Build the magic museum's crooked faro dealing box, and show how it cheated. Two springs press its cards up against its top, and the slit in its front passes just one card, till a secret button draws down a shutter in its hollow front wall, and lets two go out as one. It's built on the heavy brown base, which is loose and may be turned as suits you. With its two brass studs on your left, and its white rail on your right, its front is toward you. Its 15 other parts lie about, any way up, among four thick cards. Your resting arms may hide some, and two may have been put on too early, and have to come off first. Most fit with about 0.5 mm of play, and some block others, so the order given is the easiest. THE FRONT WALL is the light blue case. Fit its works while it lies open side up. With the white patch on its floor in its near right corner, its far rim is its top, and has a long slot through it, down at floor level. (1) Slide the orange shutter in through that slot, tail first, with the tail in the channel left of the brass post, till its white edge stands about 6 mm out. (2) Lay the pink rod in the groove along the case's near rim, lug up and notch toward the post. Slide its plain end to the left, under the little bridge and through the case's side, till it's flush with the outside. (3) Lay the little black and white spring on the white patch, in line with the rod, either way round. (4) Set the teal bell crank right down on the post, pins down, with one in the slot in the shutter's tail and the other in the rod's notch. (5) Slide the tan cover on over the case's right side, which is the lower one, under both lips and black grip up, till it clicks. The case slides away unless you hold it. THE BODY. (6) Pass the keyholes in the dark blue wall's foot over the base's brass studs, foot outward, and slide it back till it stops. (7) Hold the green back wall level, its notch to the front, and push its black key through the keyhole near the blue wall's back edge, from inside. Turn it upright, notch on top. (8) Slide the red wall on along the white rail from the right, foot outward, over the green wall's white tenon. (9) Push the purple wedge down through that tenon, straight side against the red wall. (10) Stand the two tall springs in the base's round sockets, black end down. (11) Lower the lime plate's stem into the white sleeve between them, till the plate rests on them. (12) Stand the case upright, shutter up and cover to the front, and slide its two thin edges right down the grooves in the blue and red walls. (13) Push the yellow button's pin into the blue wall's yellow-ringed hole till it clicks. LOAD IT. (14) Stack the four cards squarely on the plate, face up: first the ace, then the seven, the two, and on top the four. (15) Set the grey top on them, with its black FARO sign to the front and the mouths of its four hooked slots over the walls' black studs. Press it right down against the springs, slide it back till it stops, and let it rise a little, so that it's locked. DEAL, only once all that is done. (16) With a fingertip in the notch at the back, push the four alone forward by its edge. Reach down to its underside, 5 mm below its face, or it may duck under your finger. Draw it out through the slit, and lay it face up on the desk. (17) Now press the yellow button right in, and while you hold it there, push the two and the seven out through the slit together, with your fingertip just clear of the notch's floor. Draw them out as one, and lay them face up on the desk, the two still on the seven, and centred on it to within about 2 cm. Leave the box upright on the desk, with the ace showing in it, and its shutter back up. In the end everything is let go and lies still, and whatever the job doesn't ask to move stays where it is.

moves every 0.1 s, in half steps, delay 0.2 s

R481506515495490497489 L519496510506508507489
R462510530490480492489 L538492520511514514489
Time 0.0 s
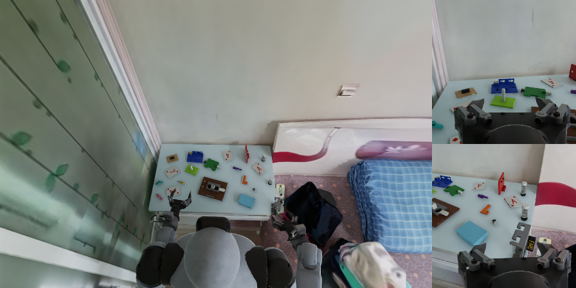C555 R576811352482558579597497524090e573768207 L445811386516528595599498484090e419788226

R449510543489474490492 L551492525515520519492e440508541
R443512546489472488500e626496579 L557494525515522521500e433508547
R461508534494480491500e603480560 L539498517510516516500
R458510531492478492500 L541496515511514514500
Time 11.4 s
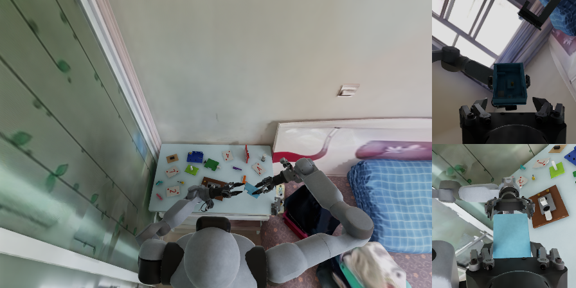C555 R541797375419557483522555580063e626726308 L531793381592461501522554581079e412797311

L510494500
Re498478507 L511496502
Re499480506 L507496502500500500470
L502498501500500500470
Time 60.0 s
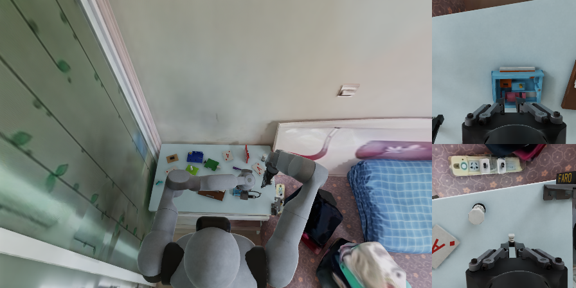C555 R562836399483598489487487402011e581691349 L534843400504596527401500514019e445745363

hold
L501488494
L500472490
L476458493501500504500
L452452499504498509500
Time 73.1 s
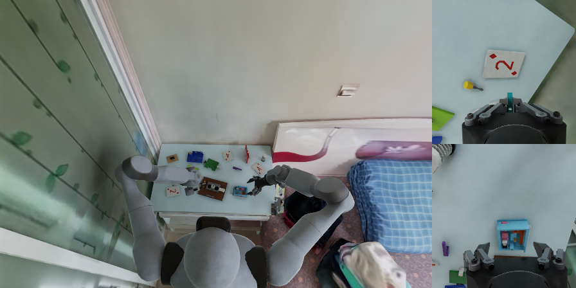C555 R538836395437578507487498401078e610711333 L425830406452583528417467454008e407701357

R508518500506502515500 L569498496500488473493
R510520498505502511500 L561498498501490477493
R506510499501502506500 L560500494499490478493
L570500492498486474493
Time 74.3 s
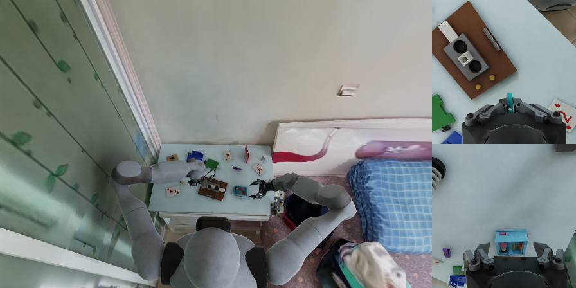C555 R541840394429570510486500401078e614718330 L463831402494599515426506433008e399710354

L568500494494486475493
L557498497495488479493
L557498497493488479493
L567498496492484475493e496544499
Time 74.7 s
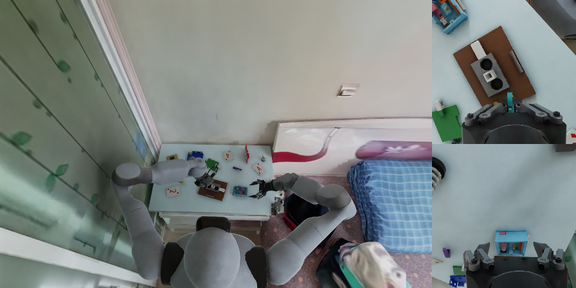C555 R541840394429570510486500401078e614718330 L474831400508599512434514426008e397716354

L557500497493488479493e496542499
L558500494491488480493
L571498495488484476493
L559498496491488480493
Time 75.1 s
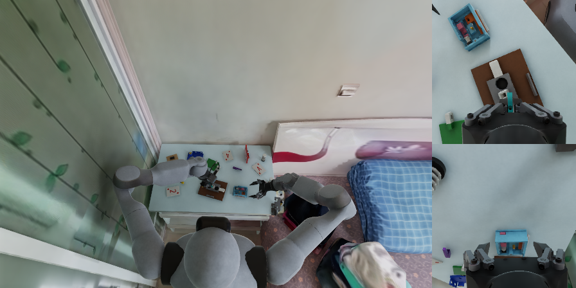C555 R541840394429570510486500401078e614718330 L486831399522597507444519419008e397723354

L559498496489488480493
L568498494486486477493
L559498496490488482493
L559500496487488480493
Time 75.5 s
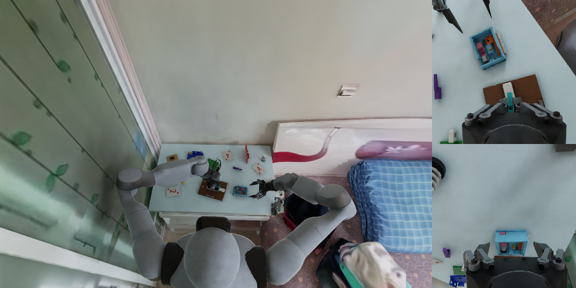C555 R541840394429570510486500401078e614718330 L499830398537593502455519413008e398729354

L571500495484486477493e514554499
L555504497488490482493e512548497
L556506495485490481493
L567508496482486476493
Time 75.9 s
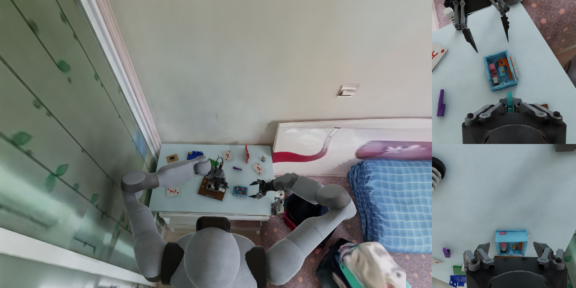C555 R541840394429570510486500401078e614718330 L511831396548587497465516408008e401738354

L550512496488490482493
L542518496488492484493
L547514499486490483493
L540520497486490485493
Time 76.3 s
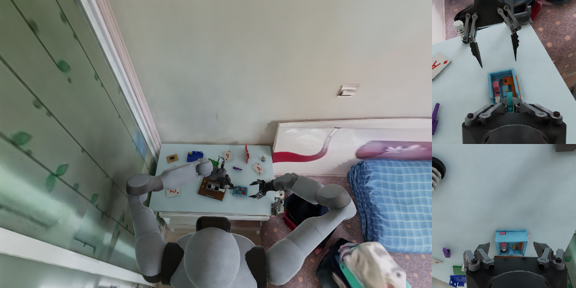C555 R541840394429570510486500401078e614718330 L522833395561579492474511404008e404746354

L531514499491494488493
L525512500492496492493
L521510501492496492493
L518508500494496493493e511526493
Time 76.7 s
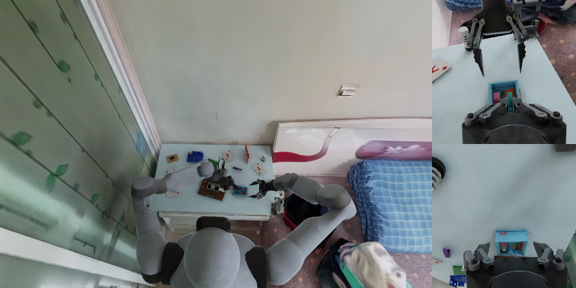C555 R541840394429570510486500401078e614718330 L528837395567573489479505402008e407752353

L512510499495496495493
L516506498495498495493
L514504499497498495493
L514504499497498495493
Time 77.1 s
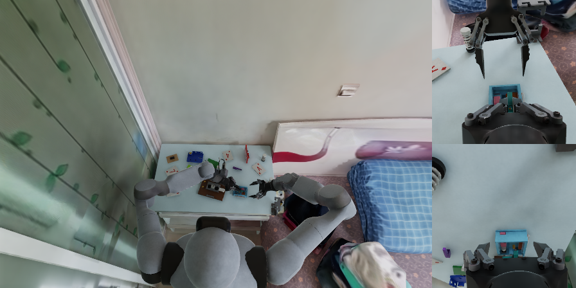C555 R541840394429570510486500401078e614718330 L531839394570570488482502402008e409756352

L512506499495498495493
L509502502
L504498501
L504496499
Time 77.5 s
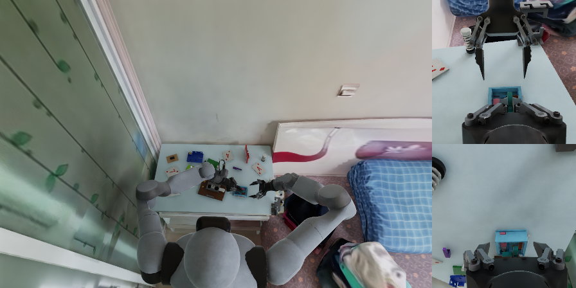C555 R541840394429570510486500401078e614718330 L532841394572568488483500401008e411757352

L504496499
L504496499
L504496499
L504498499
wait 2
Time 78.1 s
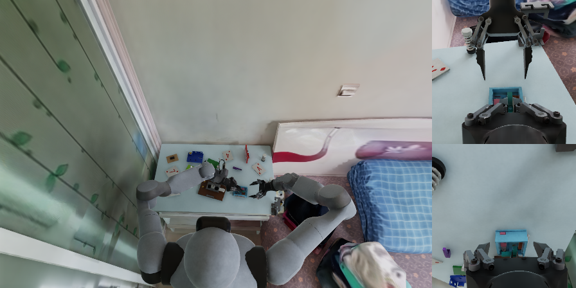C555 R541840394429570510486500401078e614718330 L533840394572568487483500401008e411758352

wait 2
L498502500498502500493
L496506501496504501493
L497510503
L497510503
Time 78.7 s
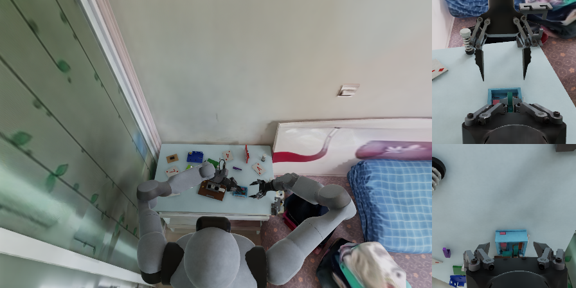C555 R541840394429570510486500401078e614718330 L533841394572568485481498402008e412758352

L498510500
L500510498
L499512496
L497512497
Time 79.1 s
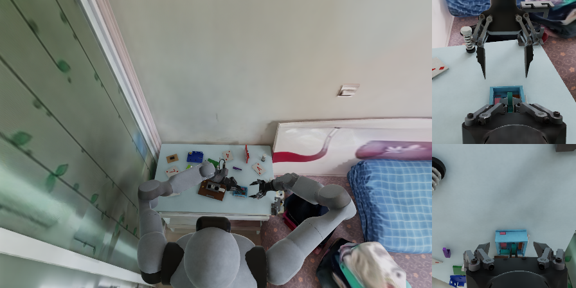C555 R541840394429570510486500401078e614718330 L533842395572568485482498402008e413758353

L498512499
L498510499
L498510499
L498510499
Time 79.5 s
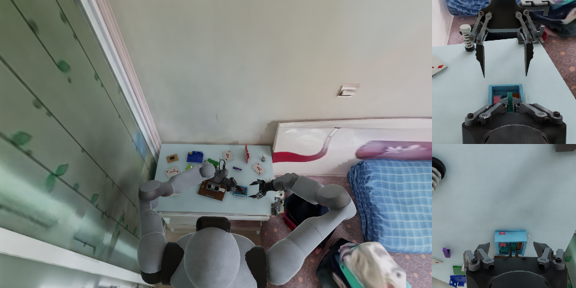C555 R541840394429570510486500401078e614718330 L533843395572568485481498402008e413759352

L498508499
L497506497
L497506497
L498504499
